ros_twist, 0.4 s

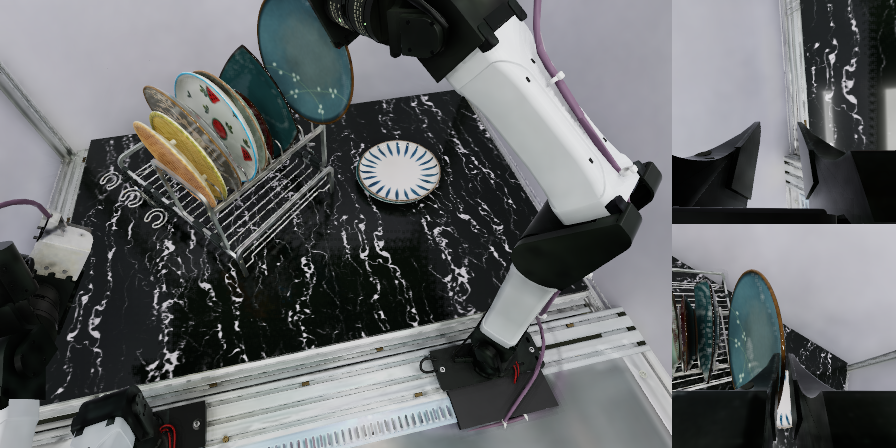R 395 -90 469, 94 26 -23, 34 -84 42, 5. L 186 412 200, 72 43 -54, -7 -74 -67, 36. Camera -120 2 716, 56 -11 -82, -20 -98 0

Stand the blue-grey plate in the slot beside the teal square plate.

right_twist: {linear: {x: 0.074, y: 0.064, z: -0.023}, angular: {x: 0.01, y: 0.00, z: 0.00}}
right_gripper: {position: 0.000}
left_twist: {linear: {x: 0.000, y: 0.000, z: 0.000}, angular: {x: 0.00, y: 0.00, z: 0.00}}
left_gripper: {position: 0.036}
